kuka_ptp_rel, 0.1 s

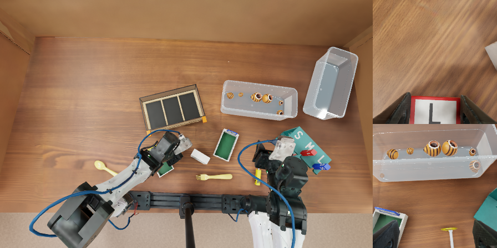R joints -7 33 32 -38 0 0, 229 -283 185, 76 -11 -64, -14 -99 0, 62. L joints -39 86 30 -5 8 16, 220 45 15, 27 -39 -88, -83 -56 0, 43. Camera 156 9 862, 20 0 -98, 4 -100 0

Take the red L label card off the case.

L: PTP_REL {A1 -0.01, A2 0.03, A3 0.07, A4 -0.12, A5 -0.01, A6 -0.03}
L: GRIP(31.8)
